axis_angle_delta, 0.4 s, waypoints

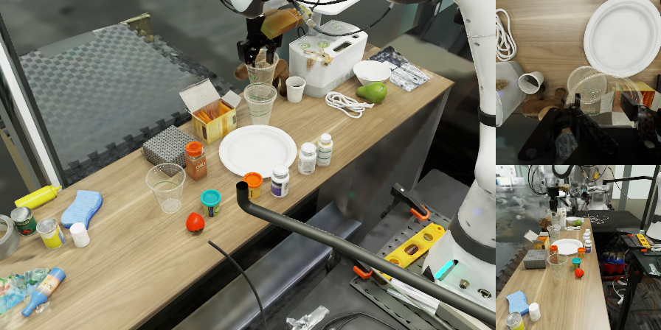R 684 -79 219, 0 -4 -100, 2 100 -4, 57. Camera -88 680 912, 52 -48 -70, -68 -73 0

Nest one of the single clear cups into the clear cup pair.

position: 1.3 -1.0 0.1; rotation: 0.81 0.02 0.58 2.8; gripper: 5.7
